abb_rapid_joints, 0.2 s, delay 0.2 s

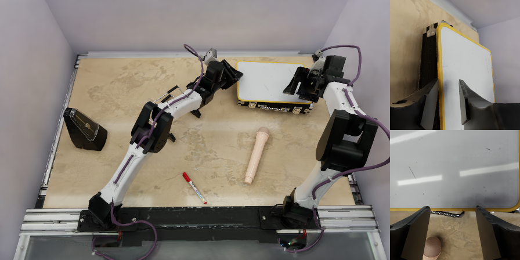R joints -17 103 78 -25 -22 6, 445 -373 122, 65 18 -74, -12 -93 -34, 64. L joints -38 153 126 9 -3 -60, 558 -165 93, 77 -55 -31, -8 -56 82, 29. Camera -172 12 959, 48 0 -88, -1 -100 0
T_ROB_R: MoveAbsJ [-16.7,103.4,77.6,-25.2,-21.5,5.5], vmax, fine, tool0;
T_ROB_R: g_MoveTo 63.8;
T_ROB_L: MoveAbsJ [-38.5,152.8,126.1,9.4,-2.7,-60.5], vmax, fine, tool0;
T_ROB_L: g_MoveTo 29.5;

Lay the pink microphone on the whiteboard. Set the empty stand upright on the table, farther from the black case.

T_ROB_R: MoveAbsJ [-8.3,90.7,65.4,-24.4,-6.1,10.3], vmax, fine, tool0;
T_ROB_R: g_MoveTo 63.9;
T_ROB_L: MoveAbsJ [-38.3,153.0,132.2,-3.8,-8.2,-52.3], vmax, fine, tool0;
T_ROB_L: g_MoveTo 30.3;
